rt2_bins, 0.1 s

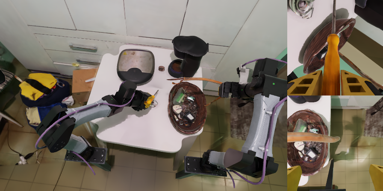R 273 -361 311, 44 0 -90, -1 -100 0, 93. L 277 3 160, 38 -75 -54, 67 -19 72, 20. Camera -138 8 965, 48 3 -88, 9 -100 1

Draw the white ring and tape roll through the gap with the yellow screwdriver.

0 128 128 128 128 128 128 0 127 129 140 130 129 128 255
